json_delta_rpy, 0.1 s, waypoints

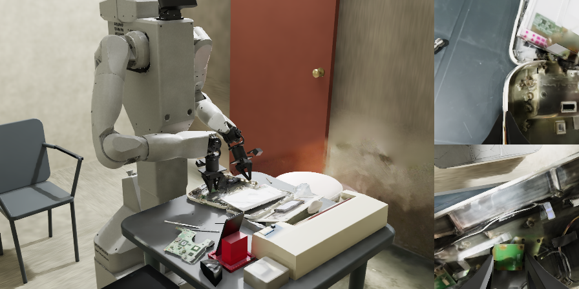R 294 47 20, -1 3 -100, 17 99 3, 30. L 341 221 32, 61 -7 -79, 23 -94 26, 3. Camera 1668 -1191 894, -69 64 -34, 68 74 0

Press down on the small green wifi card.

{"right": {"position": {"x": -4.6, "y": -8.5, "z": 40.1}, "rotation": {"roll": 0.2, "pitch": 0.5, "yaw": -0.2}, "grip": 0.24}, "left": {"position": {"x": -1.2, "y": -2.4, "z": -0.7}, "rotation": {"roll": 0.1, "pitch": 0.0, "yaw": -0.3}, "grip": 0.00}}
